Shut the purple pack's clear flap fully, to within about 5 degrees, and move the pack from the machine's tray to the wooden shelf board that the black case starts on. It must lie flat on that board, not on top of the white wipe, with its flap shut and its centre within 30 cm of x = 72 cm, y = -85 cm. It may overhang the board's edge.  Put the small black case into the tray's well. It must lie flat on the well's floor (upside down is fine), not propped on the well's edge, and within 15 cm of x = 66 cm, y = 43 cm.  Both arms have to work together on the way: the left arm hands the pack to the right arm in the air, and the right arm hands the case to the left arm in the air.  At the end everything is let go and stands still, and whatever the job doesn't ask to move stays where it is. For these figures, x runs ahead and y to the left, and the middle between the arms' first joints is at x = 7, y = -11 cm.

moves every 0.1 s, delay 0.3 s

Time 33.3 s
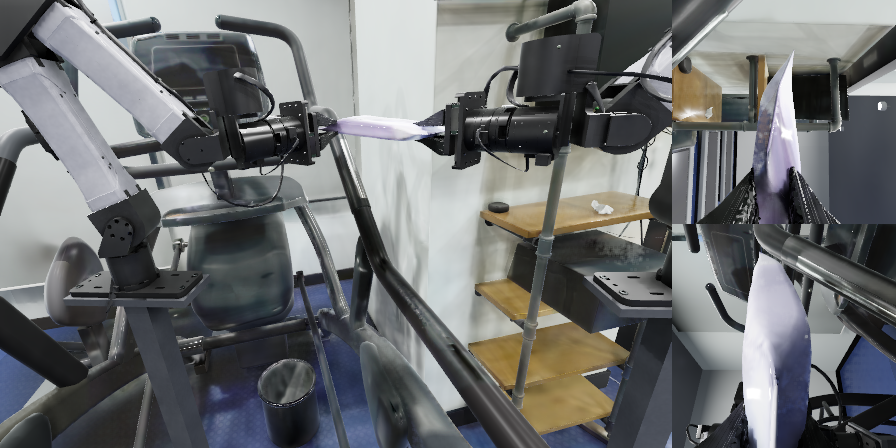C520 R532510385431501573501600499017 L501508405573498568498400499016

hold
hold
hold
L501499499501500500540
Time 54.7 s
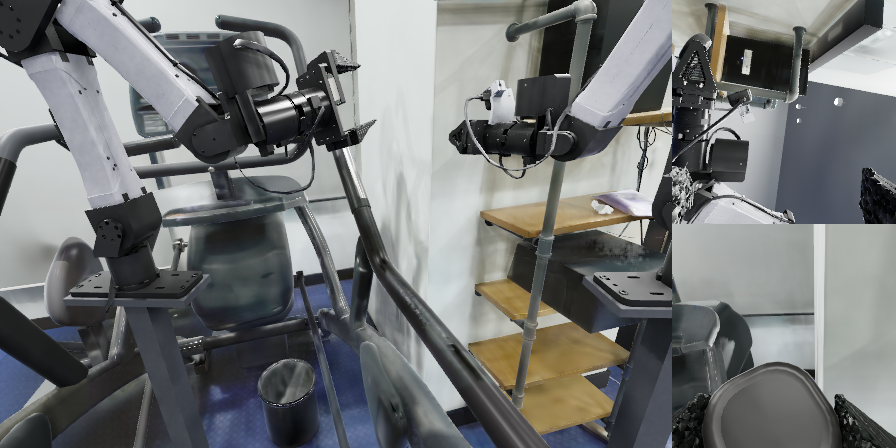C520 R567514432462498593592509538059 L516493388574483565471405508086

R461449440520475500490 L521484494495501488500
R462450439521475500490 L515489495496501490500
R466453442520476500490 L509493496497501493500
R469454447519478500490 L507497497498501496500
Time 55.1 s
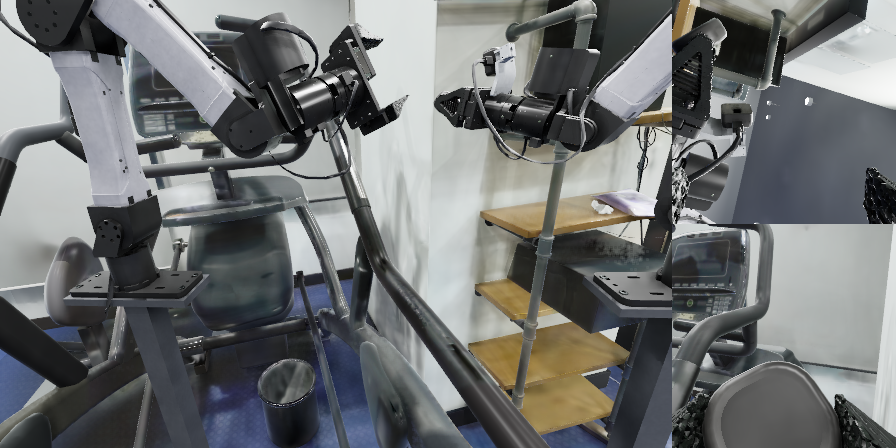C520 R552496416440476576578501562059 L525486386571475565458410512088

R477460458516483500490 L506500497498500498500
R484467467513487501490 L506500497
R493481480508493500490 L506500497
R497490488504496499490 L506500497
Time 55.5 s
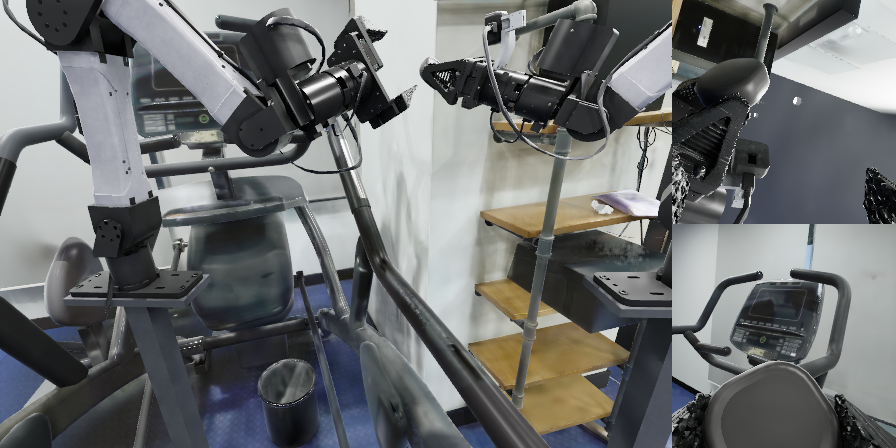C520 R541482400424463554561489578059 L526484386571473566454412513088

R500493492 L505501498
R500493493 L503501499
R501493494
R501493494
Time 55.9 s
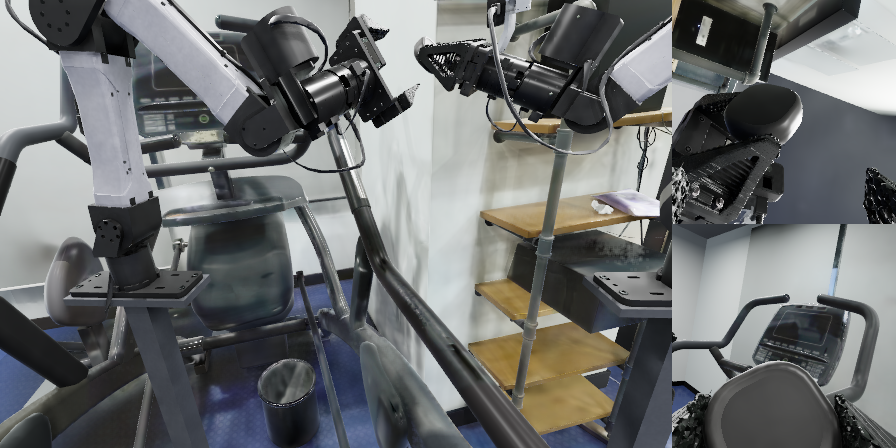C520 R539479397422460548557485581059 L527484385570473566453413514088

R500495496
hold
R497506502498500498490
R498507502498501498490
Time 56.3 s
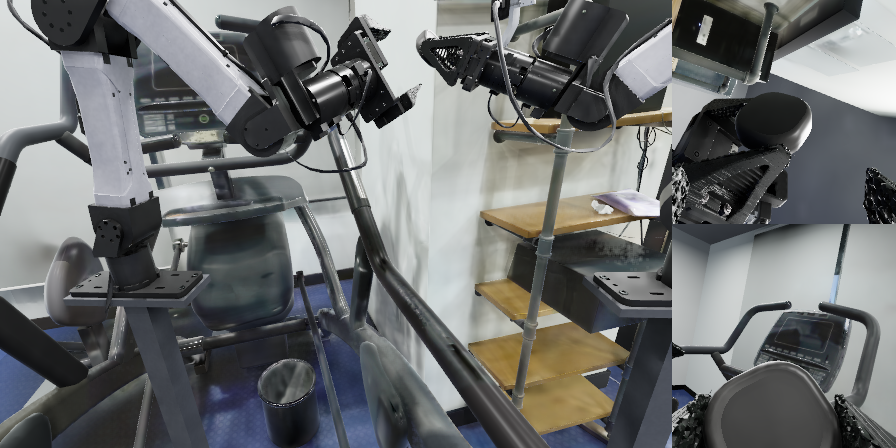C520 R540476395422457546557483581059 L527484385570473566453413515088

R499505501
R500504501
R501502501
R501502501
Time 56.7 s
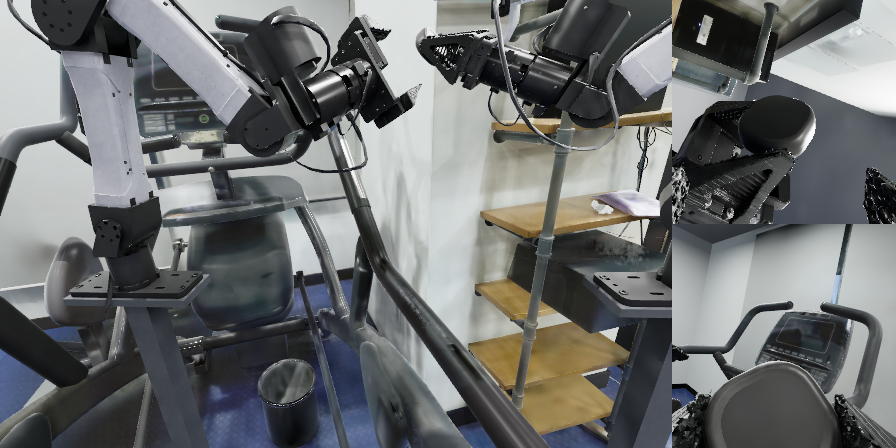C520 R539477395421459546556483581059 L527484385570473566453413515088

R501501501
R501501501
R501501501
R501501501 L506499505
L511497510
L521495518
L528495525
L529497528502501503493
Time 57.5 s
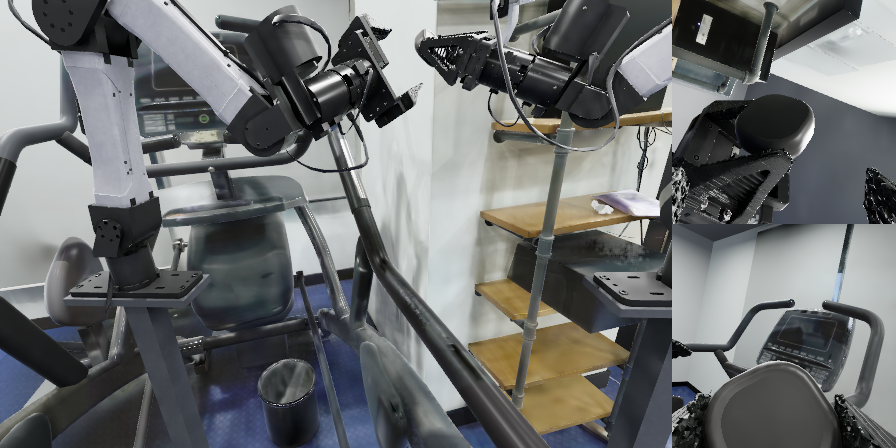C520 R539477395421459546556483581059 L528483385570472566451414515088

L527500524502502504493
L521503515502503505495
L517503510502503505500
L512502505501504504500
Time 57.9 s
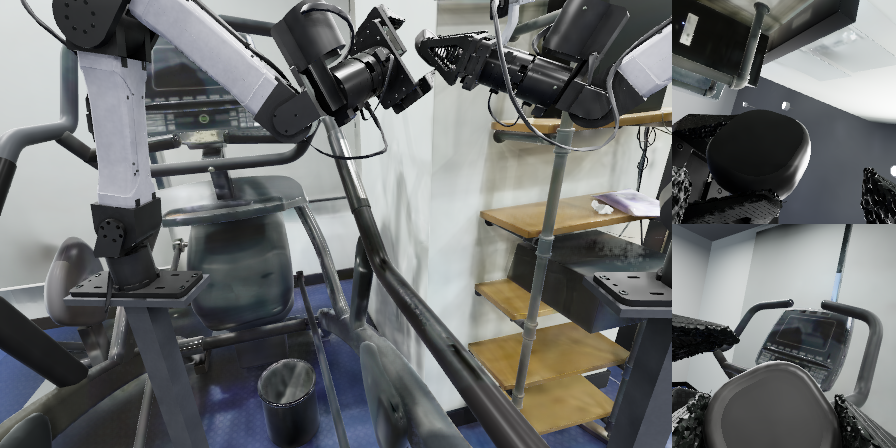C520 R539477395421459546556483581059 L535479393567471568449415514082

R500502500 L508501503501503503500
R500502500 L506501502501503502500
R500502500 L505500502501503501500
R499502500 L505500502501503501500
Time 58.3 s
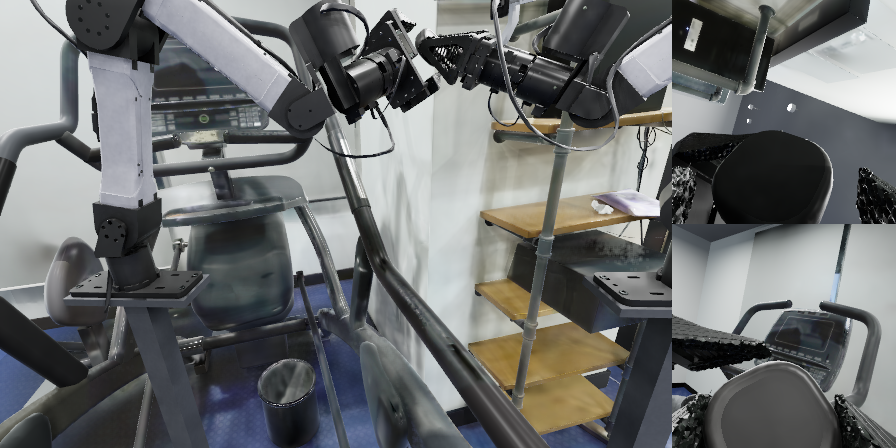C520 R540477395422459546557483581059 L539480395568473568452414514081

R500502500 L505500502501503501495
R500502500 L504500501501502501495
R499502500 L502499501
R499502500 L501498500
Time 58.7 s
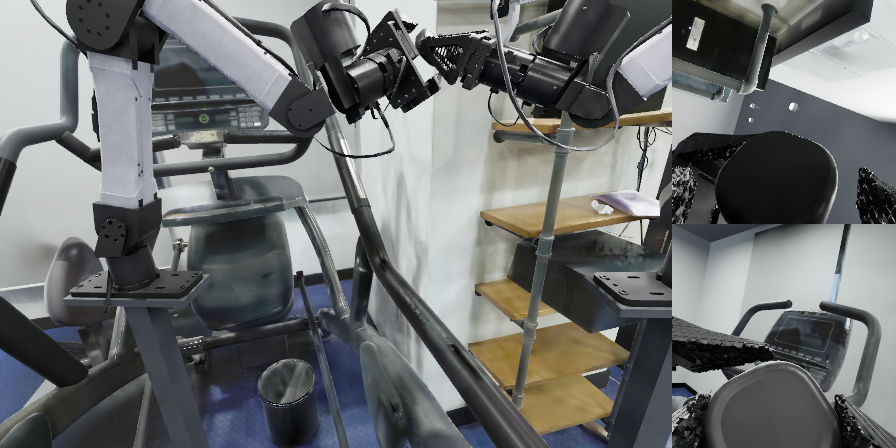C520 R540477395422459546557483581059 L539481395569473567452413515079

L500497500
L499498500
L499498500
L499498500
